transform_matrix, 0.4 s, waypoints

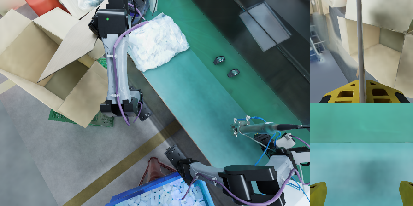R 415 -368 67, 48 1 -88, 0 -100 -1, 74. L 28 453 360, -36 71 -60, 21 -56 -80, 2. Camera -19 10 857, 12 16 -98, 80 -59 0
right matrix: 0.877 0.000 0.480 0.415 -0.006 -1.000 0.011 -0.368 0.480 -0.013 -0.877 0.067; gripper: 0.074
left matrix: 0.907 0.210 -0.364 0.028 0.417 -0.561 0.715 0.453 -0.054 -0.800 -0.597 0.360; gripper: 0.002

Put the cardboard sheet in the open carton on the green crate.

left matrix: 0.666 0.581 -0.468 -0.018 0.696 -0.256 0.671 0.534 0.270 -0.772 -0.575 0.365; gripper: 0.000
